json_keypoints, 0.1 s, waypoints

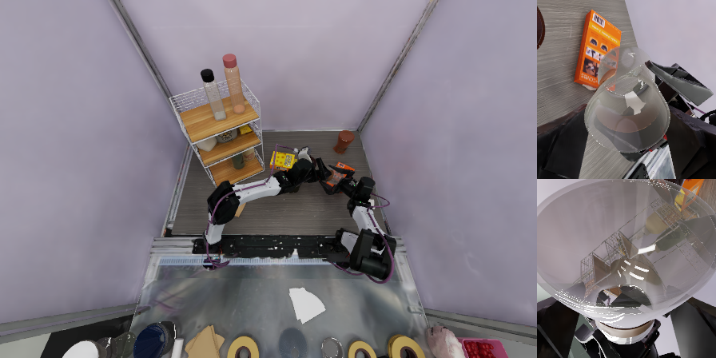R 300 -247 180, 82 52 -24, -49 41 -77, 86. L 293 -217 201, 59 -72 -35, -31 -61 73, 72. Camera -155 16 951, 49 2 -87, 0 -100 -2
{"right": {"points": [202.1, -309.2, 208.8, 326.3, -268.6, 220.4, 274.4, -225.1, 138.7]}, "left": {"points": [222.3, -130.2, 244.0, 279.3, -245.0, 234.9, 307.4, -189.2, 167.9]}}

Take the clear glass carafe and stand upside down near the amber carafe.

{"right": {"points": [201.4, -308.2, 208.6, 315.6, -259.5, 204.8, 284.4, -233.1, 154.8]}, "left": {"points": [223.5, -130.1, 243.2, 285.7, -233.1, 219.7, 301.7, -202.5, 182.4]}}
